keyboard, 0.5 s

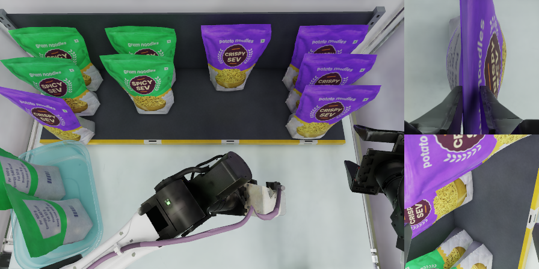R 331 575 163, 22 69 69, 0 70 -71, 84. L 67 637 69, 61 79 10, -2 13 -99, 13. Camera 902, -1 95 32, 100 1 0

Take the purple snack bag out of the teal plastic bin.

L> f1 z39
